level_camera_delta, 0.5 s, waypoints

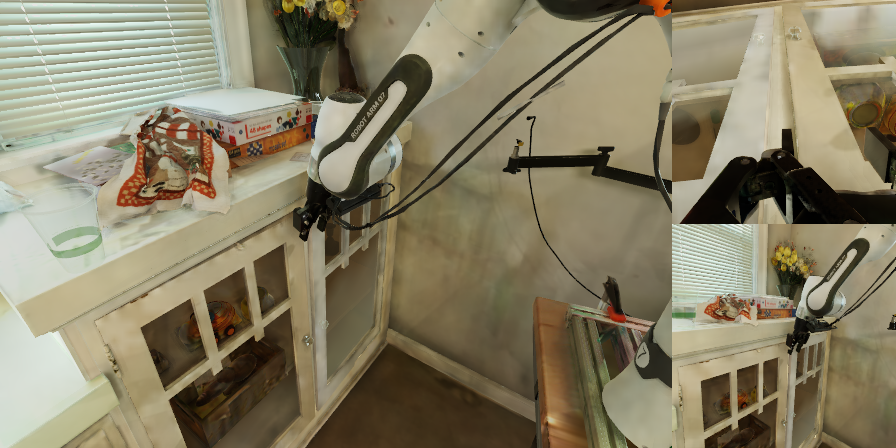R -57 468 754, -22 96 18, -67 -1 -74, 56. Camera 720, 0 51 86, 100 0 0

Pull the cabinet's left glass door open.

R405551371521494523499
